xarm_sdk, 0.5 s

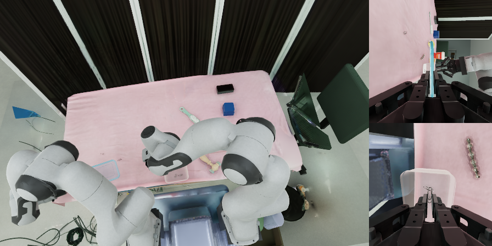R 247 85 97, -21 -19 -96, 97 5 -22, 7. L 235 513 113, 30 -94 -16, 5 -15 99, 6. Camera -114 18 1243, 48 -3 -88, -11 -99 -2
right.set_servo_cartesian([247.4, 85.2, 97.5, -167.1, 10.0, 95.1])
right.set_gripper_position(71)
left.set_servo_cartesian([235.0, 512.8, 113.5, 99.4, 0.2, 17.6])
left.set_gripper_position(63)

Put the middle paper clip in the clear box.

right.set_servo_cartesian([234.7, 59.1, 61.3, -168.4, 11.1, 93.3])
right.set_gripper_position(4)
left.set_servo_cartesian([234.8, 512.8, 113.5, 99.4, 0.2, 17.6])
left.set_gripper_position(0)
